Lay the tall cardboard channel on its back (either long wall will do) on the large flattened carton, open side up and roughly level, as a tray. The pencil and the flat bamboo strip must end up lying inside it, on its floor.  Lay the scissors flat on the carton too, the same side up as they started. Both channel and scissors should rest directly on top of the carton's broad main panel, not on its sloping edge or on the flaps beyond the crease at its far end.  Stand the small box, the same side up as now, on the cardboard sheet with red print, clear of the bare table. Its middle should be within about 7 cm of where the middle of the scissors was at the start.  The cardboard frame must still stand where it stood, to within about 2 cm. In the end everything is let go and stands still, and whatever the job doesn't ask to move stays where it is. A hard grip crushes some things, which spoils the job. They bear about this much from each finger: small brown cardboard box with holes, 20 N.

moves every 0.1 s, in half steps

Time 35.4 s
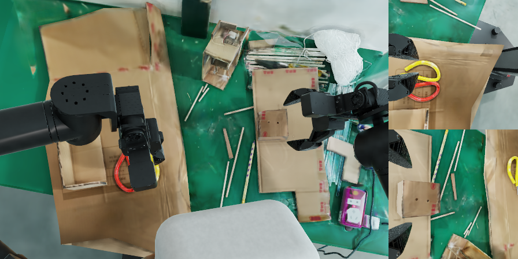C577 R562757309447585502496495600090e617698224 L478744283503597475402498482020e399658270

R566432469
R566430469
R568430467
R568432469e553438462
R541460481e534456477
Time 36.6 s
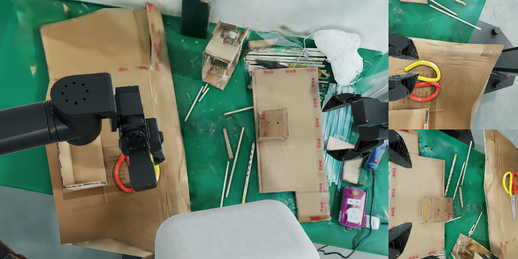C577 R579740301448585503496494600090e629686215 L478744283503597475402498483020e400659271

L522524518506508502500e524518520
L545546531510516501500e549540536
L573568534512524501500e574562544
L601582532514526499500e596580545
L628590518514528497500e613594533
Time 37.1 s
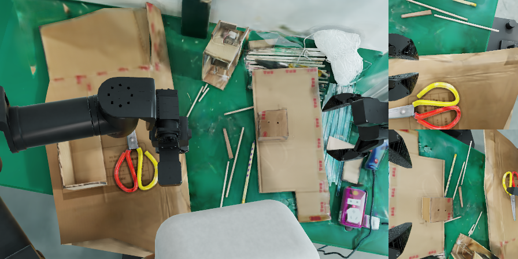C577 R579740301448585503496494600090e629686215 L495759293499599488400499500020e416672278

L646590500513526493500e626602516
L659586479511524491500e630602496
L659576461509520491500e631596480
L650562448505516492500e622582466
L628546444501514492500e605566460
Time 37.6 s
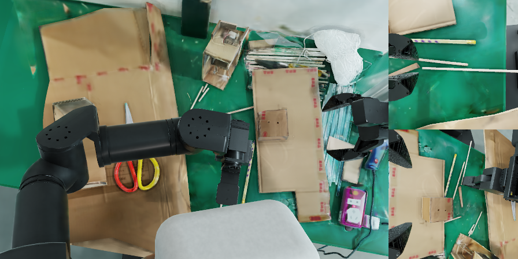C577 R579740301448585503496494600090e629686215 L532777288504600499402505519020e445693277

L596532450500508494500e579546462
L557518465500504496500e548528474
L525508482e519512488
L506504494
hold
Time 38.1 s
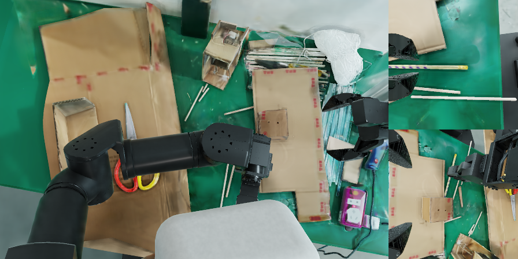C577 R579740301448585503496494600090e629686215 L542781283507600499403507522020e455699272

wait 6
L500502500
L500506500
L500510498
L498510496
L498506496
L498508498
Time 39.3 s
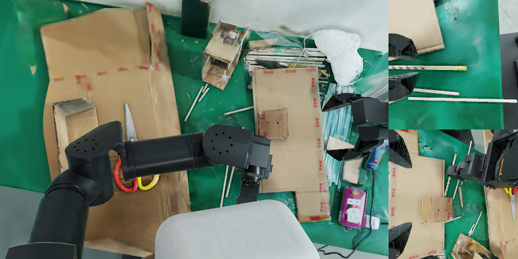C577 R579740301448585503496494600090e629686215 L542782282507600499403507522020e456699271

L498510500
L498510498
L500510498
L500510498
L498510498
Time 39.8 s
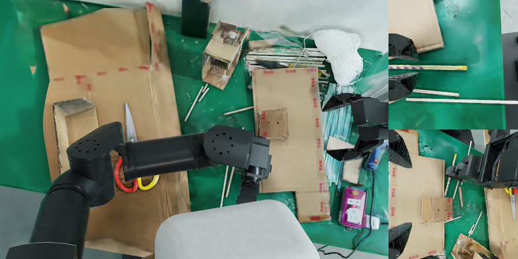C577 R579740301448585503496494600090e629686215 L542784282507600499403507522020e456700271

L498510498
L500500500
hold
L498498500
hold
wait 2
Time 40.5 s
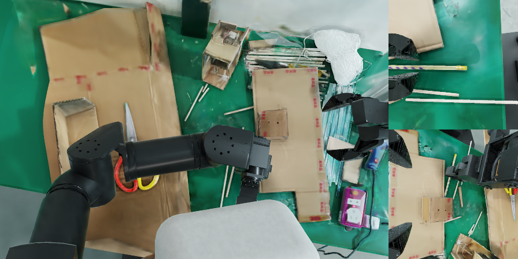C577 R579740301448585503496494600090e629686215 L542784282507600499403507522020e456700271

L500500500500500500479
L500500500500500500479
L500500502500500500487
L500500500500500500493
L500500500500500500493
L500500500500500500493
L500486500
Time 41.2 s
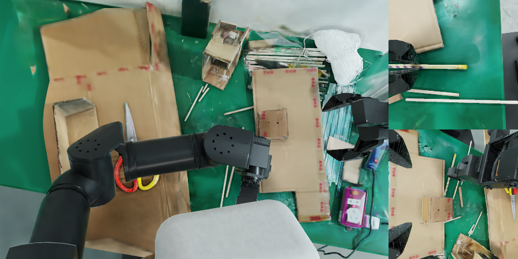C577 R579740301448585503496494600090e629686215 L542784282507600498403507522007e455699271

L500470500
L463450509
L425438516
L403434522
L407432519
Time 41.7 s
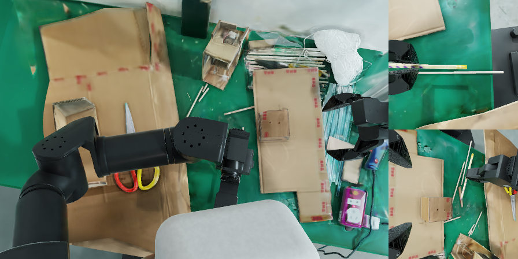C577 R579740301448585503496494600090e629686215 L528771283506600498403507522007e440696273

L407432519
L407432519e404450508
L407432519e406442503
L405434522
L403434520
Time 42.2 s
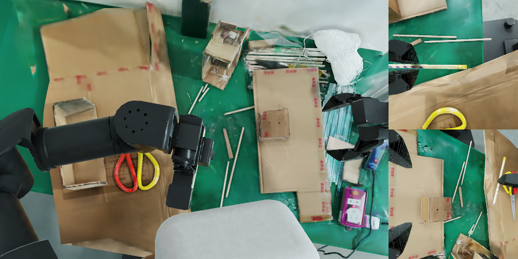C577 R579740301448585503496494600090e629686215 L504754287507600497403507522007e417684272

L403432522
L405432522
L405434522e422424472
L443460517e453448484
L479486510
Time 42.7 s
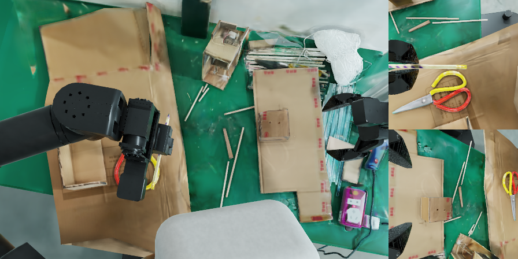C577 R579740301448585503496494600090e629686215 L485741291507600499403507522007e401671267

hold
hold
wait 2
L480504506500494500493e487496487
L427514522502480504493e459486457
L358524535503464512493e430470423
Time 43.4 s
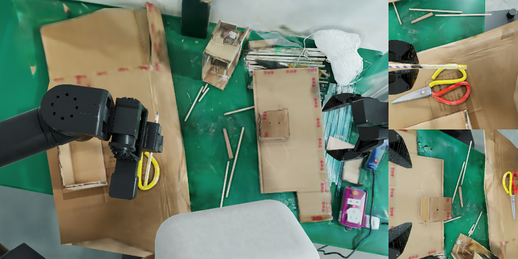C577 R579740301448585503496494600090e629686215 L475742293505600500401505513007e396668262

L306524533505456518493e418448402
L285514527508458523493e426430398
L304500513506466526493e445428414
L370494504505478518493e470448446
L444496500503492508493e488478475
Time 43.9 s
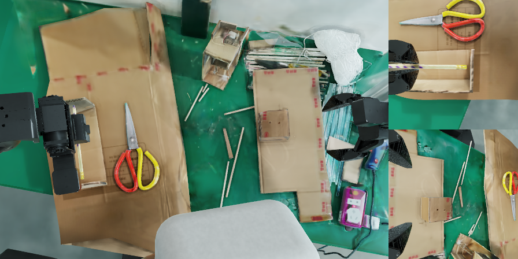C577 R579740301448585503496494600090e629686215 L434744298488599505402489485007e382655243

L486500499
hold
hold
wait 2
L498530504500498500493e504512506
L497592508500496500493e511538517
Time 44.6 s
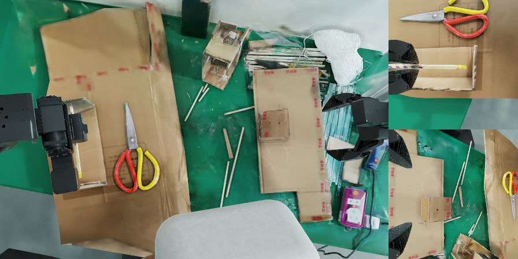C577 R579740301448585503496494600090e629686215 L433748300488599506402489484007e382656243

L494644498e520558523
L493628485494500500493e520550519
L495562484494500500493e511524509
L498514494
hold
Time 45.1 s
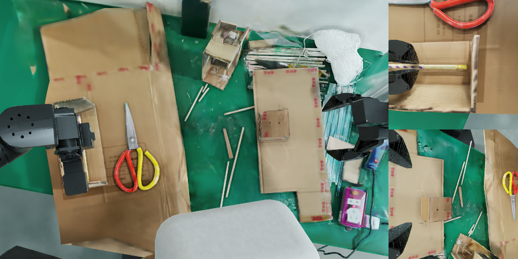C577 R579740301448585503496494600090e629686215 L432767298488599504402489484007e385664246

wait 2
L500504500
L500508500
L500510500
L500508500
L500508500
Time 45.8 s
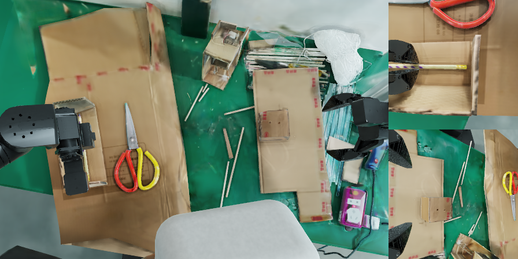C577 R579740301448585503496494600090e629686215 L432769299488599504402489484007e385664246

L500510498
L500510498
L500510498
L500510500
L500512498
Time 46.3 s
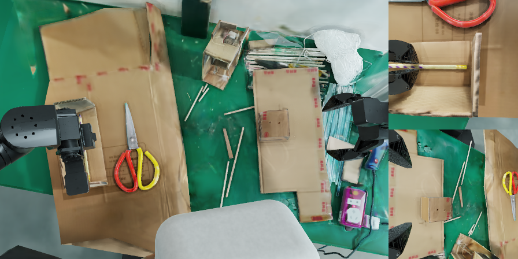C577 R579740301448585503496494600090e629686215 L432770299488599504402489484007e386665247

L500500500
hold
hold
L500498500
L500496500
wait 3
L500498500500500500514
L500498500500500500510
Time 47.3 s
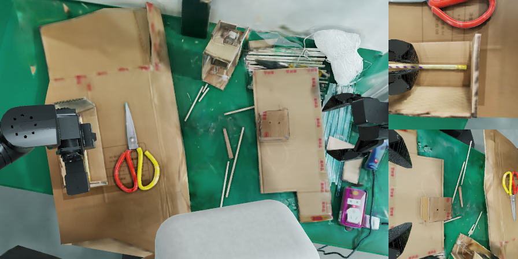C577 R579740301448585503496494600090e629686215 L432770299488599504402489483010e386665247

L500498500500500500508
hold
hold
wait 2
L502474500
L506450500
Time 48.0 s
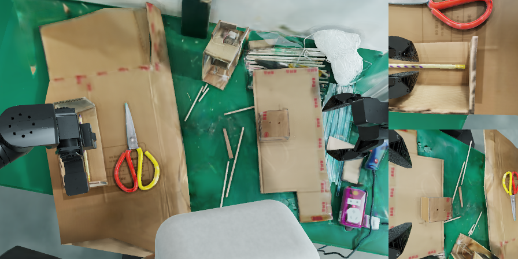C577 R579740301448585503496494600090e629686215 L432766298488599503402489483015e386665247

L540436519
L573436532
L595436541
L594436543
L594434543504502498506
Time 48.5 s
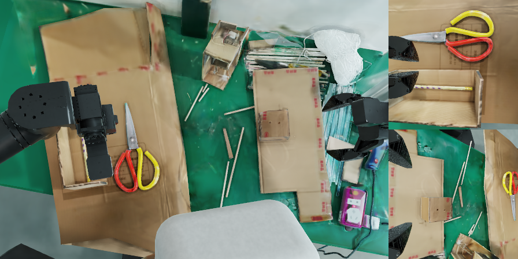C577 R579740301448585503496494600090e629686215 L449750305487599503402487483016e391668255

L593434541504502498506
L593436539502500498506
L593436541
L558462528e534490545
L523486512e508482519
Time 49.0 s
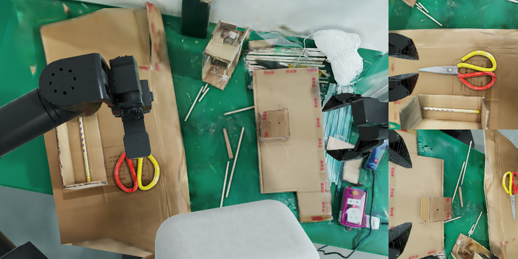C577 R579740301448585503496494600090e629686215 L468737313488599504402489484021e402672268

L496502500
hold
hold
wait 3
L512512501498500498500e508506505
L548542504496498494500e531526518
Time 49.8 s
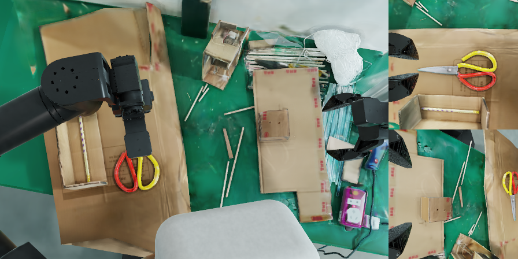C577 R579740301448585503496494600090e629686215 L470739314489599504402490483021e405673270

L595580505493496491500e567550531
L636614491491494491500e599570536
L663632475491496491500e623578532
L677634458491498491500e638578521
L672622448496500494500e639568507
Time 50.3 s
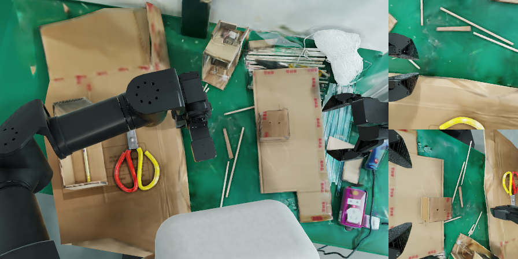C577 R579740301448585503496494600090e629686215 L507767311497600499402497478021e429688276

L656600446500502496500e630556496
L624574448502502496500e603540488
L575544464e563522489
L531518482e528508496
L506504498
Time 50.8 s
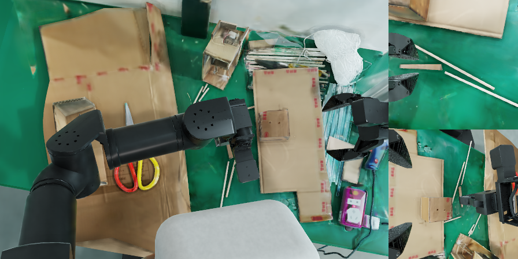C577 R579740301448585503496494600090e629686215 L528780303500600500402500479021e449696275

hold
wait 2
L502504500
L500508500
L500510498
L500510496
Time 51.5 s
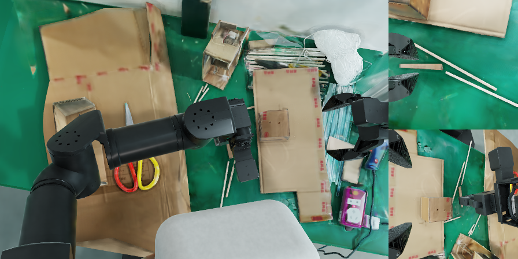C577 R579740301448585503496494600090e629686215 L528782303500600500402500479021e449696275

L502506496
L502506496
L502508496
L500512496
L500512496
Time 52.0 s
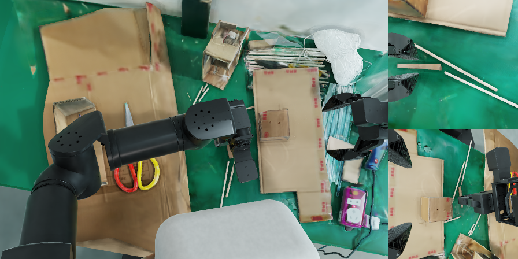C577 R579740301448585503496494600090e629686215 L528783303500600500402500479021e449696275

L502510496
L502508496
L502510496
L500510498
L500500500
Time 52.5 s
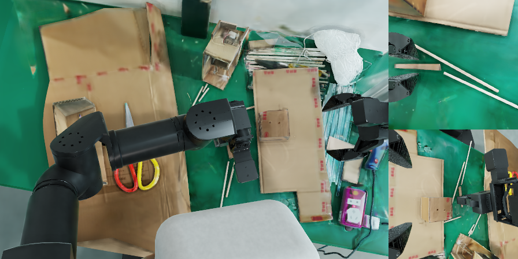C577 R579740301448585503496494600090e629686215 L528785303500600500402500479023e450696274

hold
L500498500
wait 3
L500500500500500500477
L500500500500500500477
L500500500500500500484
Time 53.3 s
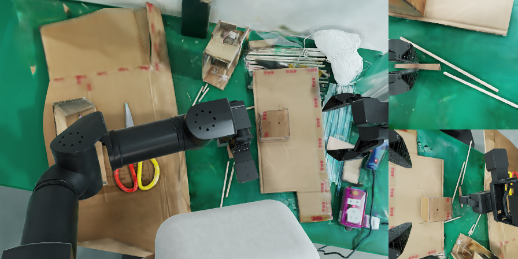C577 R579740301448585503496494600090e629686215 L528785303500600500402500479008e450696275

L500500500500500500492
L500500500500500500492
L500500500500500500492
L500484500
L500470500
L502442502
L500422502
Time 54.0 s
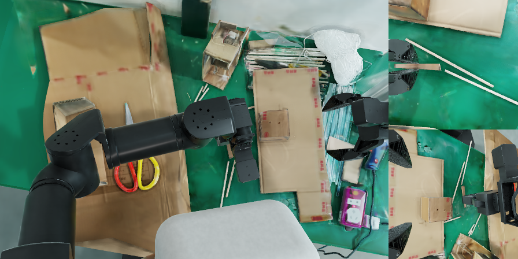C577 R579740301448585503496494600090e629686215 L528777302499600499402499479008e447695276

L504410504
L502410506
L464420503e448462522
L426430502504500498492e413454517
L400436504506502502492
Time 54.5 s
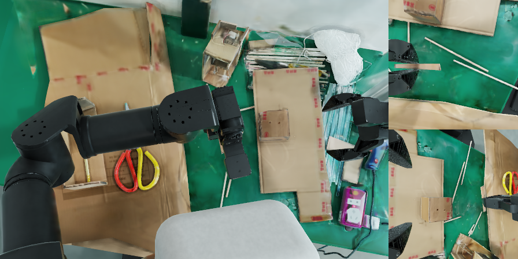C577 R579740301448585503496494600090e629686215 L518757303500600501402500479008e435687279

L402434498
L406432499504502500492
L406432501e405436487
L406432499504502500492e406426483
L402432502506502502492
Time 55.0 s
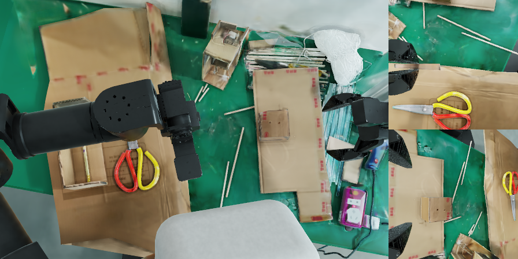C577 R579740301448585503496494600090e629686215 L494740302500600503402500481008e412673275

L404434498
L404432502504500500492
L404432504506500500492
L404432502e429428441
L442460503e459450465
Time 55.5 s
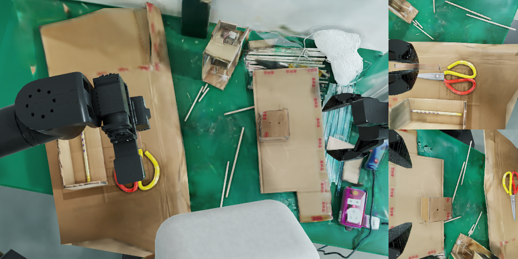C577 R579740301448585503496494600090e629686215 L471724301500600505402501482008e393659263

L478486506
hold
hold
hold
L496512502e498504496
L485542517504498498492e493512485
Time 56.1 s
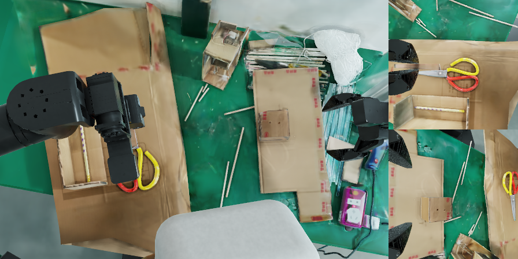C577 R579740301448585503496494600090e629686215 L470725302501600507402502482008e391658261

L462582531506494494492e484520469
L432618525502494496492e476522454
L400640510e476520448
L382646485496498504492e476514446
L377634464493500509492e478506450
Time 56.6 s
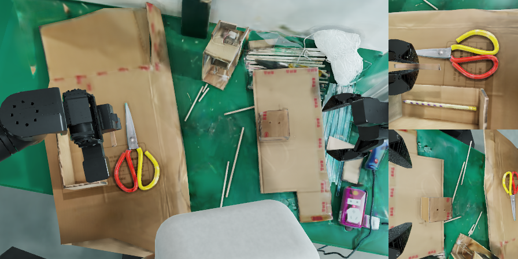C577 R579740301448585503496494600090e629686215 L450755306503600510402504482008e387662251

L392608452491502509492e483502461
L427566464492500507492e490500475
L465528483e495498488
L492506497
L496502498
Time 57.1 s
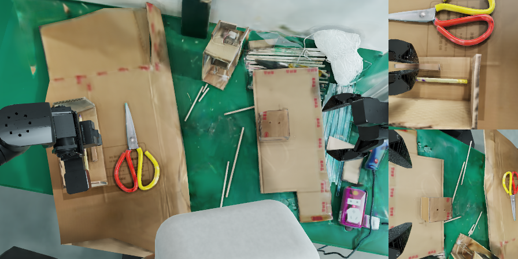C577 R579740301448585503496494600090e629686215 L438767300499600505402500482008e385662246

hold
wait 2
L498504502
L500506502
L500510502
L502508500
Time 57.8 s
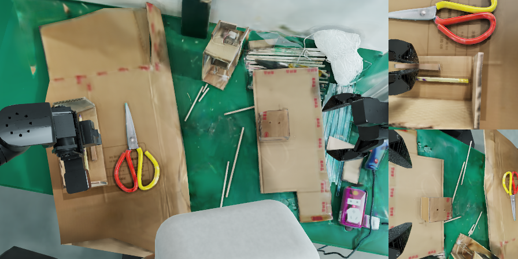C577 R579740301448585503496494600090e629686215 L438768300499600506402500482008e385663246

L500510500
L500512498
L502510498
L502508498
L502508498
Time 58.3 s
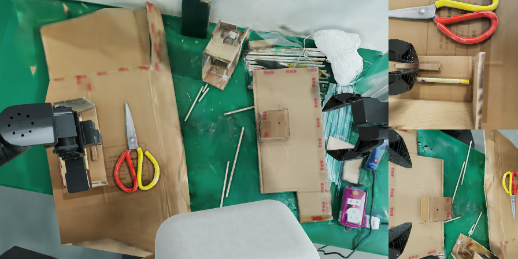C577 R579740301448585503496494600090e629686215 L438770301499600506402500482008e385663247

L500510496
L500512496
L500512498
L500500500
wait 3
L500500500500500500514
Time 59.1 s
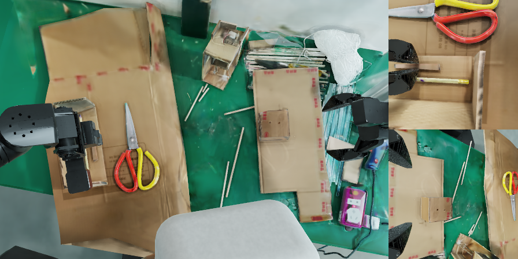C577 R579740301448585503496494600090e629686215 L438770301499600506402500482008e385664247

L500500500500500500512
L500500500500500500510
hold
hold
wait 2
L500464498
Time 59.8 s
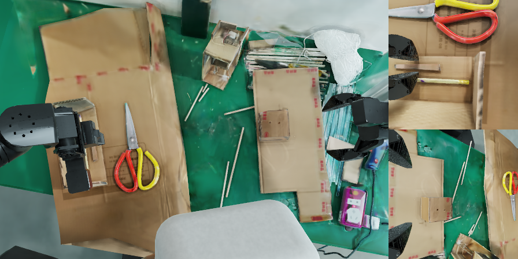C577 R579740301448585503496494600090e629686215 L438769300499600505402500482018e385663246

L500426496
L502406502
L502406502
L502408500
L500406502
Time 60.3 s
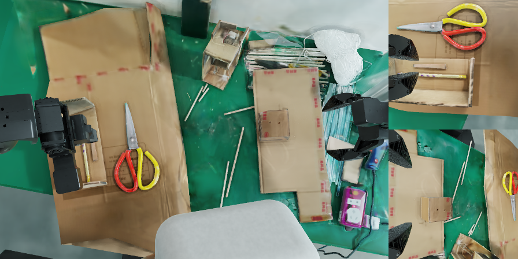C577 R579740301448585503496494600090e629686215 L438748298499600504402500482018e382654243

L500442504
L500480506
hold
hold
hold
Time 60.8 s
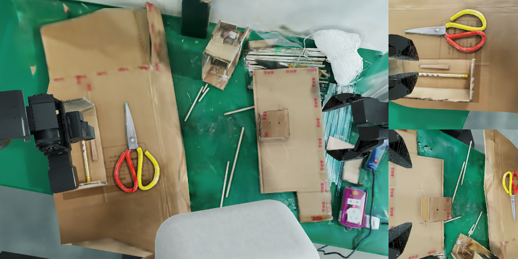C577 R579740301448585503496494600090e629686215 L438743299499600506402500482018e381652241

hold
hold
hold
hold
hold
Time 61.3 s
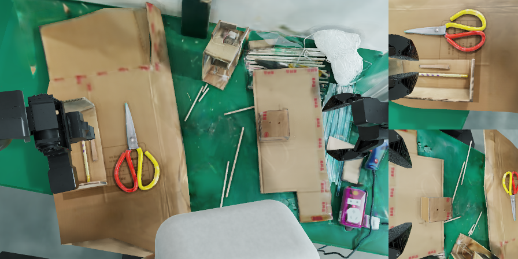C577 R579740301448585503496494600090e629686215 L438743299499600506402500482018e381652241

hold
hold
hold
hold
hold
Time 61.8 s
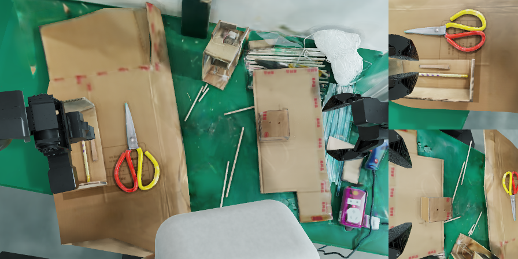C577 R579740301448585503496494600090e629686215 L438743299499600506402500482018e381652241

done
